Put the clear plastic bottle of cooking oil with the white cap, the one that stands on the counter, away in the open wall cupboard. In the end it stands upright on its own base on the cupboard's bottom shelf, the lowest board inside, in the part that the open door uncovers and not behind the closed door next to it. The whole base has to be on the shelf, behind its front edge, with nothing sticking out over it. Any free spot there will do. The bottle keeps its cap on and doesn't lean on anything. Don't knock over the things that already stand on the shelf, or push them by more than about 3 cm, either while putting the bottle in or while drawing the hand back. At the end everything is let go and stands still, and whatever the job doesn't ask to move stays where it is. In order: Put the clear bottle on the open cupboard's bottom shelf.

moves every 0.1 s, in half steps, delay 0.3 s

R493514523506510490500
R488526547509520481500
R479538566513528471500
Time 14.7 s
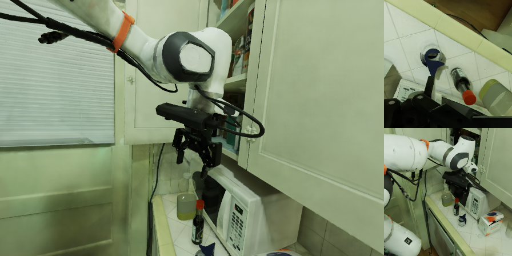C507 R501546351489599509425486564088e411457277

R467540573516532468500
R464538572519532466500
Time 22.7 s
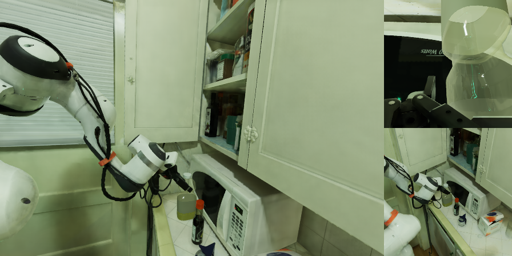C507 R503596424567568530459500591085e393490349

R498500497500500500460
R498502497500500500460
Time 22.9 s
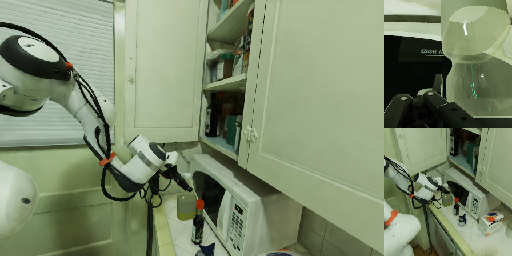C507 R503595424567568530459500591065e393490349

R498502497500500500460
R498502497500500500460
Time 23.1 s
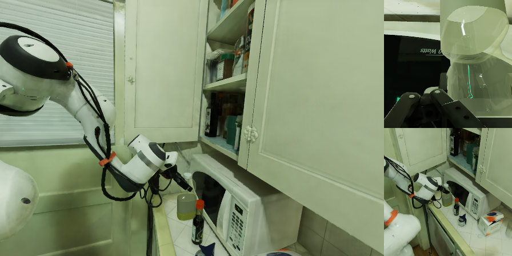C507 R503595424567568530459500591064e393490349

R498502497
R498502497
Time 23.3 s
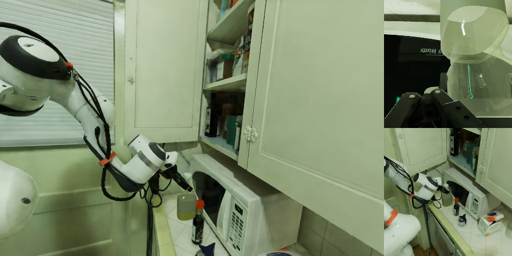C507 R503595424567568530459500591064e393490349

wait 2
R498458497
R498414497500496500490
R498374497
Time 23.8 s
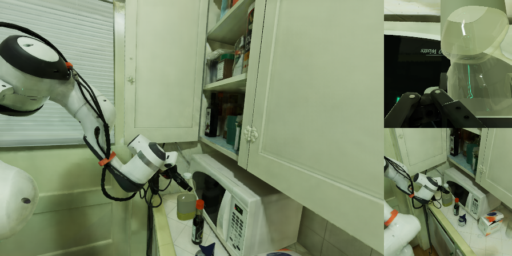C507 R503595424567568530459500591064e393490348

R496352493499496503490
R493350488497496506490
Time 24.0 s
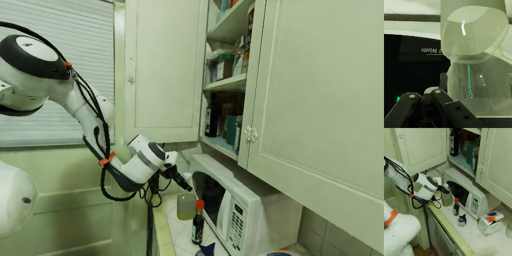C507 R503592424568567531458501591064e392488347

R491356484496494509490
R492362482494494510490
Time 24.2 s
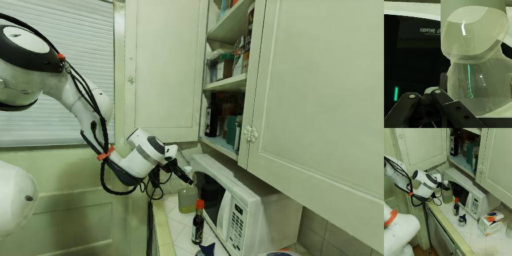C507 R504581425569565532457500590064e392483342

R493368483494492510490
R494370485494492510490
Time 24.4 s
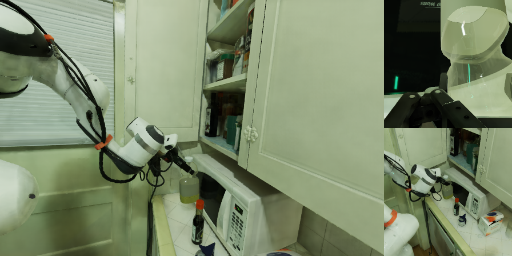C507 R504569425569564533456500590064e393476334

R496372489493492509490
R499372491494492506490
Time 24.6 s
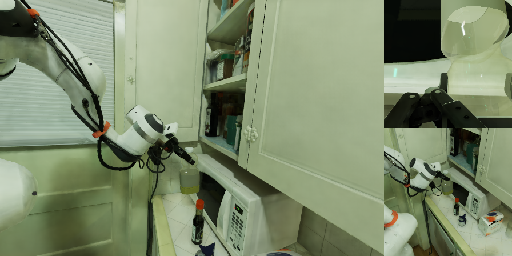C507 R503557424568565534455500589064e395469324

R502368496494494506490
R504360500495494503490
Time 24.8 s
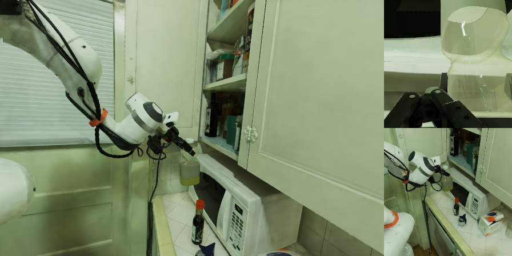C507 R503547423567566535453499588064e398464315

R504354500497494502490
R504348500496494500490
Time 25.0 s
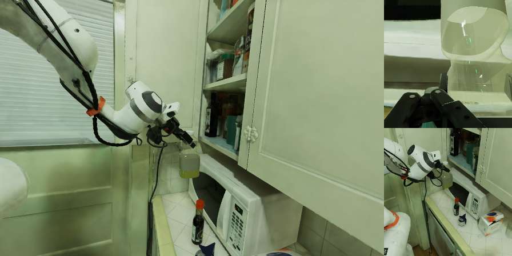C507 R502538422565567537451499587063e400461308

R507344496495496499490
R508340493495496499490
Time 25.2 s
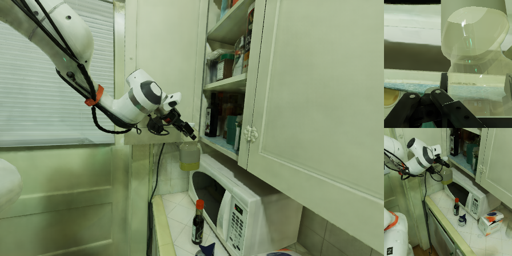C507 R502528422563568538450498586063e400460303

R507338491496496498490
R507382491
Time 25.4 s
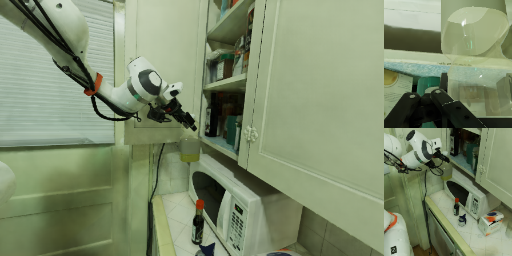C507 R502518422562568539448498585063e400459300

R505426492
R505466492
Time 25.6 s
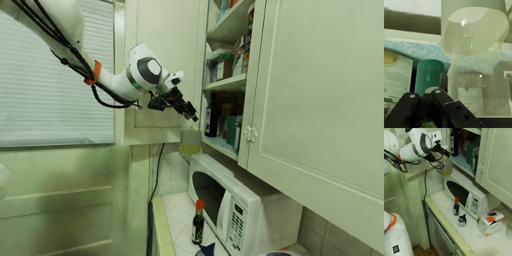C507 R502507422561568540447498585063e400459297

R505482492495502499490
R507484491495504499490
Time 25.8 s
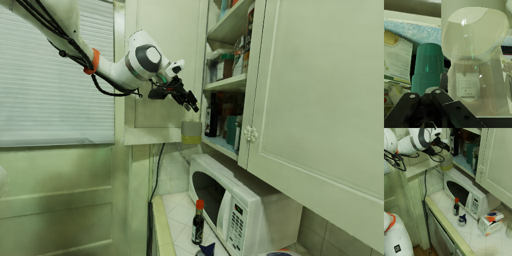C507 R502500422561567541446498584063e399459296

R507484491
R508484493
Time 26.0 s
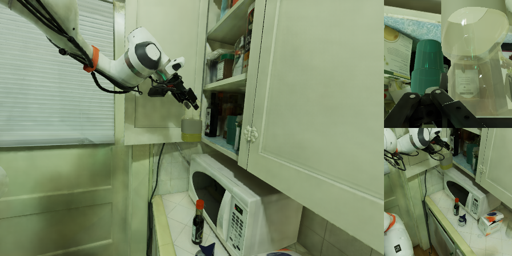C507 R502500422561567541446498584063e399459296

R507486496
R507490496
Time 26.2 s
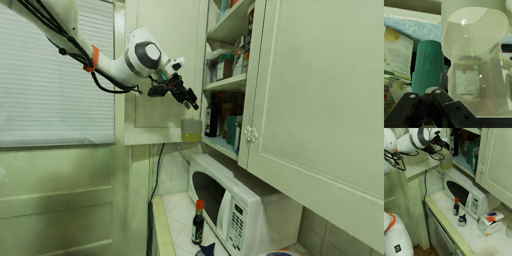C507 R502500422561568540446499584063e399459296

R507496496
R505498497
